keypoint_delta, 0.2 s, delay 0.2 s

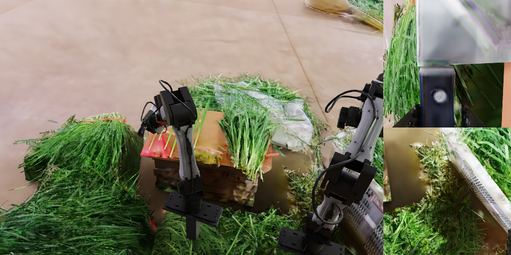R 538 661 751, 19 87 45, 93 -1 -37, 94. L -218 931 1085, -62 64 46, 65 74 -16, 29. Camera 976, 0 65 76, 100 0 0

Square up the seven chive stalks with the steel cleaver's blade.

R500500500 L500498499484483502522527493
